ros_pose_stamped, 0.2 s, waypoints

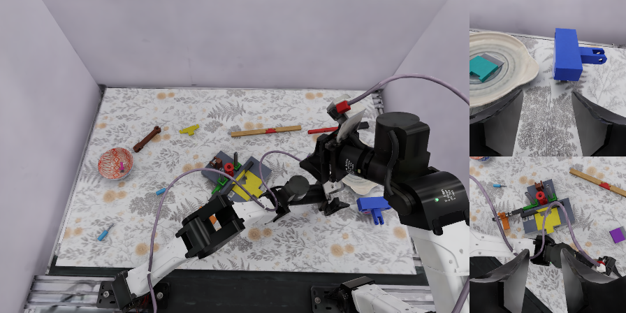R 273 -145 368, 59 61 -53, 62 -76 -19, 36. L 293 -319 79, 12 -99 -2, -99 -12 5, 57. Camera -5 10 909, 46 2 -89, 2 -100 0
right_pose: {position: {x: 0.2733, y: -0.1454, z: 0.3680}, orientation: {x: -0.837, y: -0.252, z: -0.423, w: 0.239}}
right_gripper: {position: 0.0361}
left_pose: {position: {x: 0.2929, y: -0.3186, z: 0.0785}, orientation: {x: 0.548, y: -0.458, z: 0.512, w: 0.477}}
left_gripper: {position: 0.0569}

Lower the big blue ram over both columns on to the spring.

right_pose: {position: {x: 0.2733, y: -0.1454, z: 0.3680}, orientation: {x: -0.836, y: -0.256, z: -0.422, w: 0.239}}
right_gripper: {position: 0.0354}
left_pose: {position: {x: 0.2833, y: -0.3339, z: 0.0685}, orientation: {x: 0.538, y: -0.461, z: 0.523, w: 0.474}}
left_gripper: {position: 0.0578}
